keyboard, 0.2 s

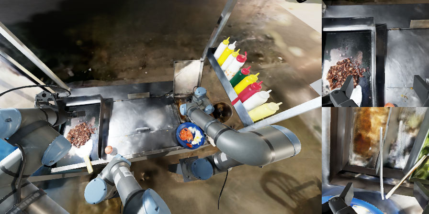R 356 922 425, 6 99 -15, 93 0 37, 87. L -408 562 243, -9 87 49, 99 1 15, 88. Camera 982, 7 88 47, 100 -8 0

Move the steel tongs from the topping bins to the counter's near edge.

R> r1
